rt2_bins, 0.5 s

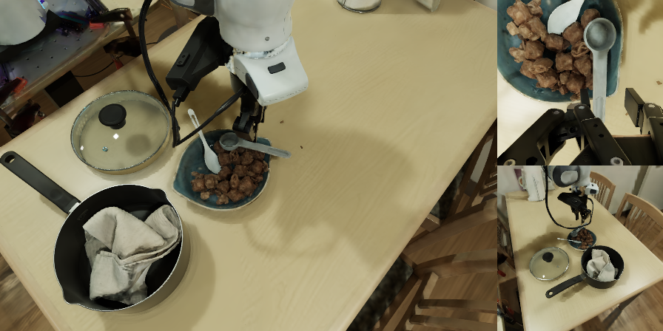R 650 94 121, 1 1 -100, -32 95 1, 40. Camera 841 -171 599, -28 36 -89, 78 62 1

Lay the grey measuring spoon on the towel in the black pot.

0 141 134 118 128 128 128 139
